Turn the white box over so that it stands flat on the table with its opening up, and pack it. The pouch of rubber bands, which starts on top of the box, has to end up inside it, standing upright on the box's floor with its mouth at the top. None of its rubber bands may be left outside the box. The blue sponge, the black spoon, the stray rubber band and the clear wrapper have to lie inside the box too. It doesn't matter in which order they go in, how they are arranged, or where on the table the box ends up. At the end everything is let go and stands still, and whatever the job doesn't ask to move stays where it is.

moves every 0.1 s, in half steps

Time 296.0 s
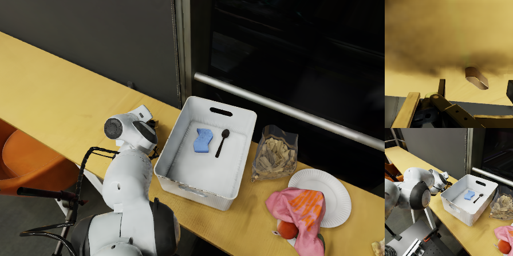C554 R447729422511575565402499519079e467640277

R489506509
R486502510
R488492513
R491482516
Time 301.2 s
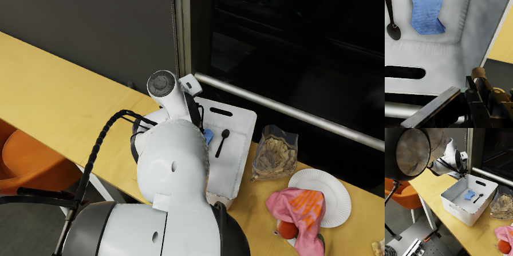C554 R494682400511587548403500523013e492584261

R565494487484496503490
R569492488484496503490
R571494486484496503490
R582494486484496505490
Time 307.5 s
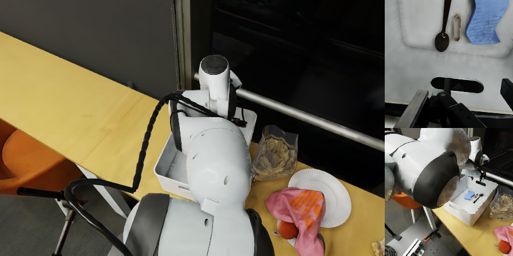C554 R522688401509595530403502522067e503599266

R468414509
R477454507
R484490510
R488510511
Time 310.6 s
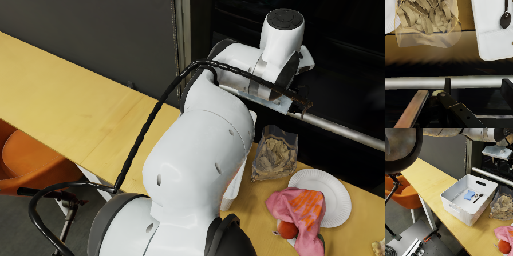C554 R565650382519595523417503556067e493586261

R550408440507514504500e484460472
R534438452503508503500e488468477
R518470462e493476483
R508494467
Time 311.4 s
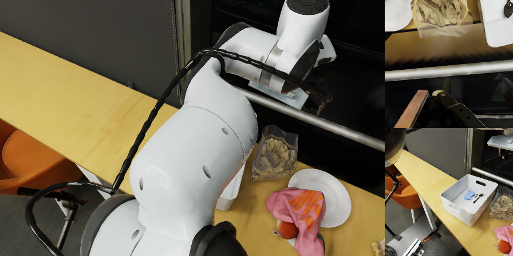C554 R570640378520595525420501560067e492582259

R506500475
R502498480
R497496489
R495496494
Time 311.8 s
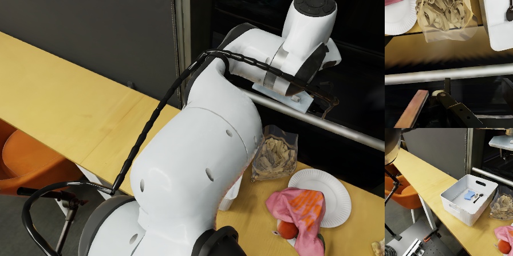C554 R571640375519595524420501560067e492581258

R494498498
R497500501
hold
R503502503
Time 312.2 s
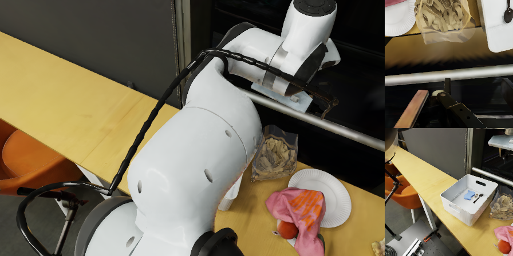C554 R570640374518595524420500560067e492580258

R505502504
R505502504
R505500504
R505500504
R505500504
R505500504
R505500504
R505500504
R505500504
R505500504
R505500504
R505500504
R531516495500504500500e512514508
R603560465497510501500e542540519
R704624415492518504500e586578533
R684612425493516502500e579572529
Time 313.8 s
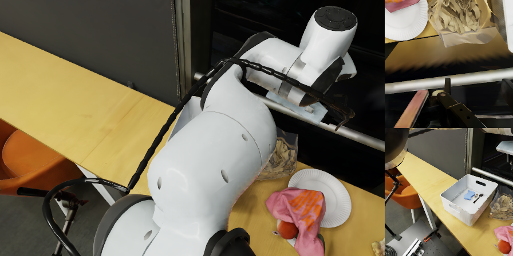C554 R584648367518596521424500565067e497584259

R750664375491522503500e617608528
R672616417493514502500e584586520
R724662358493518502500e617620507
R658616402496512501500e585592503
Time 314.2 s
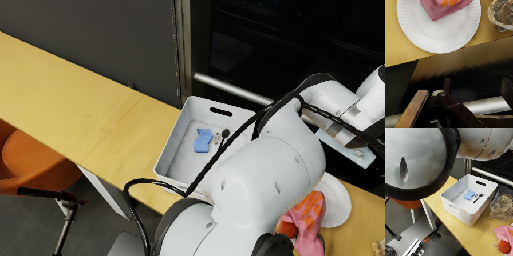C554 R617671346517598514431501572067e512597261

R707670326492518504500e621624481
R647622376495512503500e589596482
R679668306494516505500e614624458
R621618366497510503500e580594466
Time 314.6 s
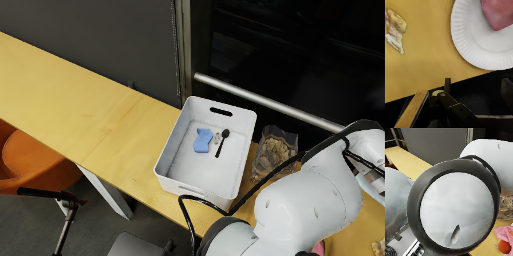C554 R643694319515598509438502578067e527612257

R632648319496512505500e592610445
R616652310496510505500e587612435
R593630336498508506500e571596438
R557584396e548568454
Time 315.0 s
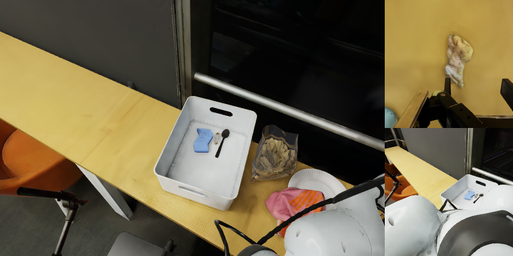C554 R659716290511599507443501582067e539625250

R528534465
R507496513
R499480529
R500480521
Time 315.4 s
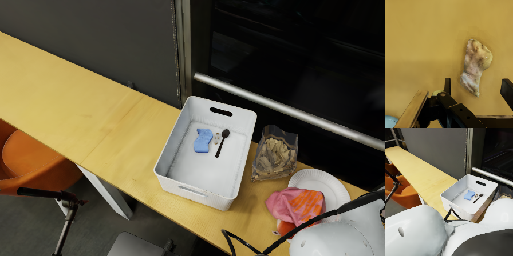C554 R661720288512599507442501581067e542630247

R500486508
R498492499
R499496497
hold
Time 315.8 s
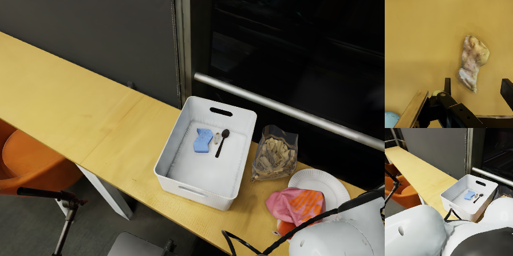C554 R661718288512599507442501581067e542629247

hold
hold
hold
hold
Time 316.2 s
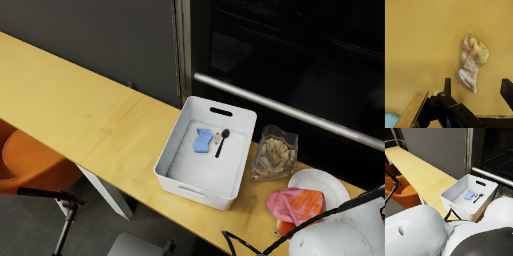C554 R661718289511599507443501582067e542629247

hold
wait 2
R489510495498512499500
R478520489498522499500
R480520490498520499500
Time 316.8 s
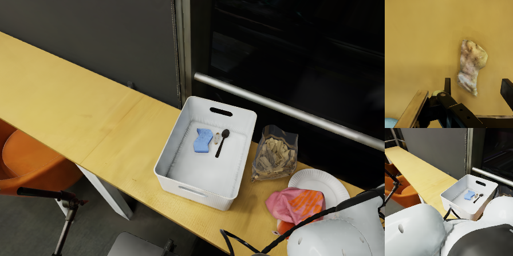C554 R660720288511599506447501585067e541629248

R485512493499514497500
R495520494501508496500
R504528495502504494500
R506536494502502494500
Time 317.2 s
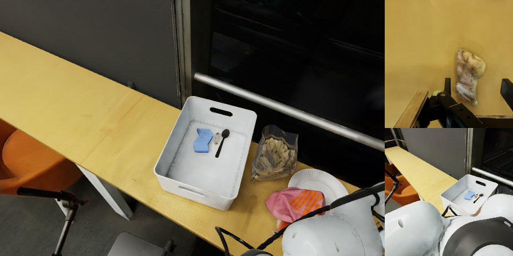C554 R658723288510599504451501587067e539630250

R508540496
R506540500
R508534502
R508528507504500495500
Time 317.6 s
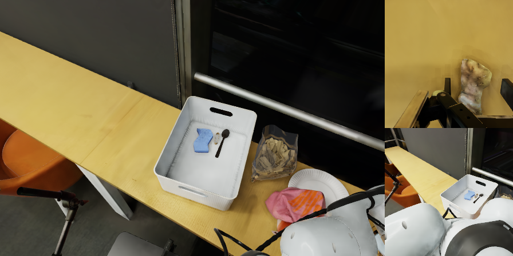C554 R657728286510599503451502587067e539632250

R510524507504500495500
R512524510506500495500
R514522510506500495500
R514518510506500495500
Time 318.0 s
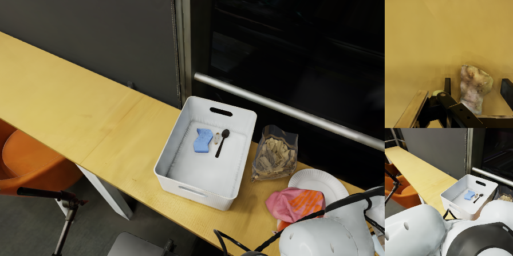C554 R656730286510599503451502587067e539633250

R516512509504500493500
R519508508506500494500
R517506507506500494500
R516504509506500495500
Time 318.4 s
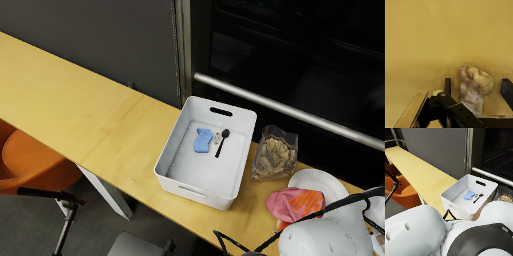C554 R657731286511599503451502587067e539634250

R514504509506500495500
R513504506
R510504503
R506502502
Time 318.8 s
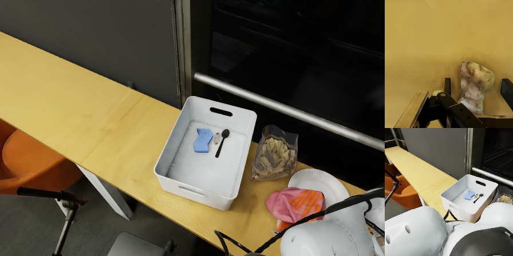C554 R658731287512599506452501588067e540634249

hold
hold
hold
hold
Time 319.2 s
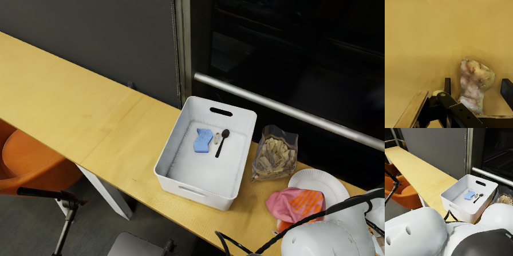C554 R659731288512599506452501588067e540634249

hold
R499502496
R497502495498498499460
R495504494498498499460
R495506494498500499460
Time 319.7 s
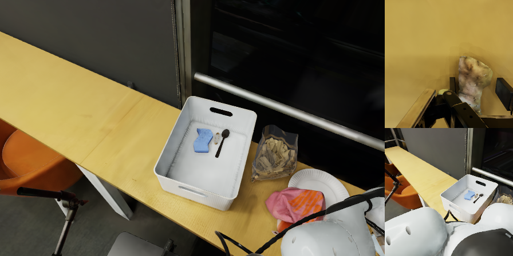C554 R659730289513599507451500587051e540634249

R495510490497500501460
R492512487497500501460
R492514485497500503460
R492514485497500503460
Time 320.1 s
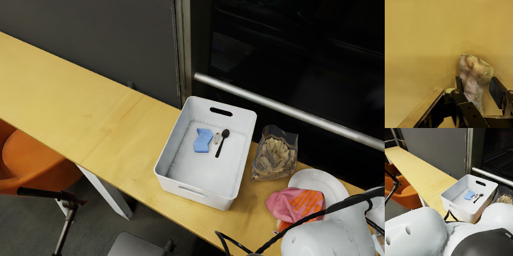C554 R659730289513599507451500587041e540634249

R492516485497500503460
R492516485
R492516485
R492518485
R492518485
R500500500500500500490
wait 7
R471468520
R443436541
R415406559
R392382565
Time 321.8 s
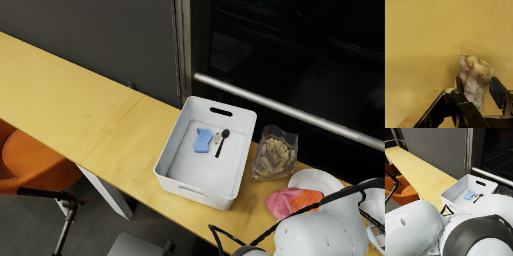C554 R655725296515599507450501586041e536630253

R408402539
R403400529498504506490
R400402519498506506490
R390394524498506508490
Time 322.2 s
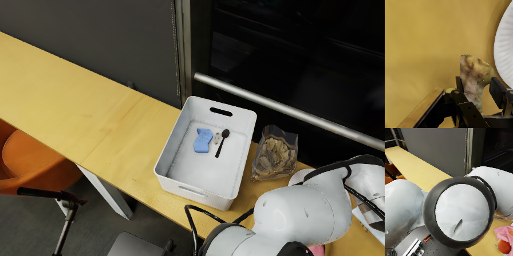C554 R645711306516598507449502586041e525618261

R378384535498506508490
R368380541500506508490
R392410519499506510490
R391412514500506513490
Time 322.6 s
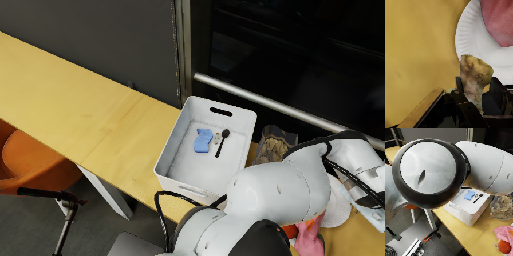C554 R633696316518598507448503586041e513607266

R391412512498508512490
R384400523498506512490
R374388534499506510490
R368382541501506511490
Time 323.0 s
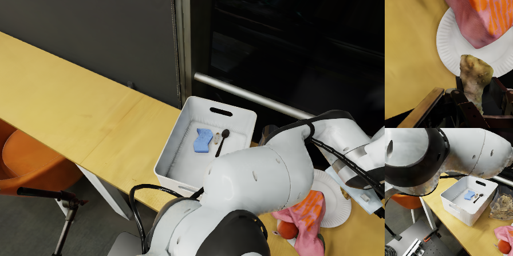C554 R621683324518598506449504586041e503600266

R367382538501506511490
R370386535500506513490
R380406528500504513490
R390424523500502515490
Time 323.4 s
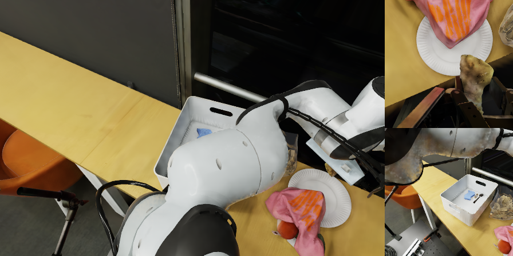C554 R606667334517598506448504586041e493592266

R399440517498500514490
R424460503498500512490
R422468507496498511490
R418474514496494511490
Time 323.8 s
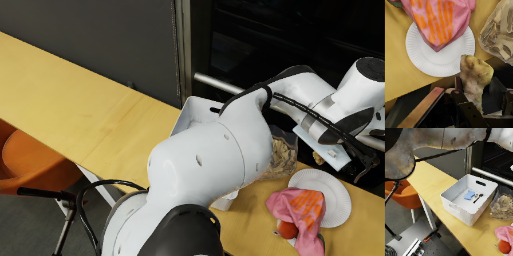C554 R596662340516599506446503584041e489589265

R407472523496492513490
R421474517496494511490
R418478521496492511490
R417486525496488511490
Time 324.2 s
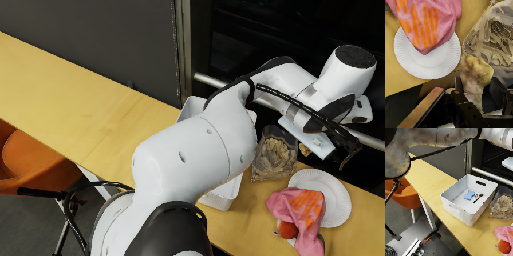C554 R587661347514599506441504580041e485589265

R409490530494484513490
R422492522496488513490
R421494524494486513490
R421496526494484513490
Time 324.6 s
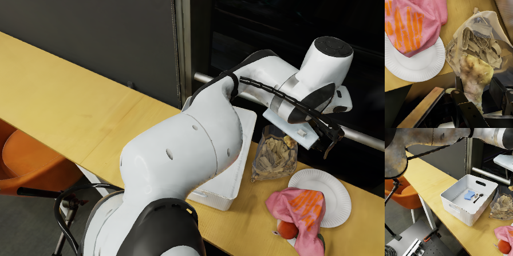C554 R577661354512599506435503576041e483589266

R412498533494480513490
R428496524495484511490
R427498526493482508490
R425500527491480508490
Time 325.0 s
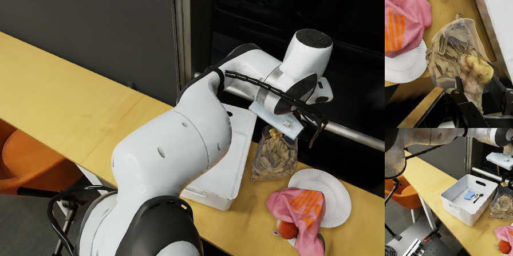C554 R567661361508599506429502570041e482590266

R418504533491476508490
R435504522491480508490
R434504524491480508490
R433504527489480507490
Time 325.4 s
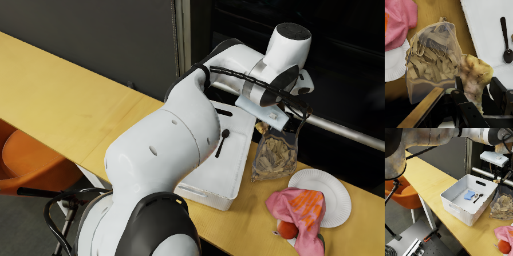C554 R557663367506600505423501563041e481592267

R424504535489478507490
R441502528492482506490
R443508528492480506490
R442514530492480506490
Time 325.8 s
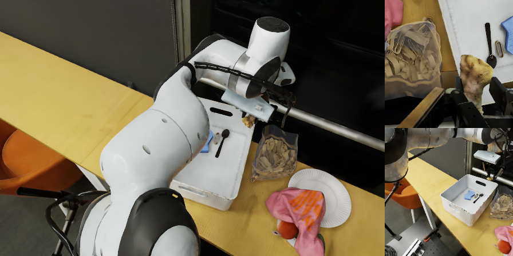C554 R547664374504600504417501556041e480595269

R432518536489478507490
R448514526492482506490
R454532521492482506490
R459548519492484506490
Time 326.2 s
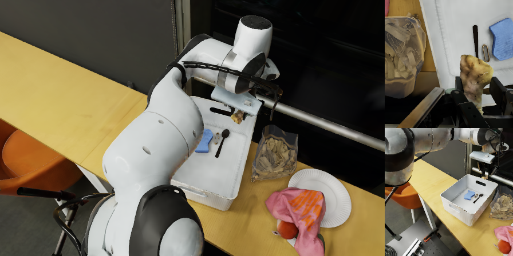C554 R539668380503600503413501549041e482600271

R454564519491484508490
R464550514492488506490
R475560507494490506490
R482568503496492505490
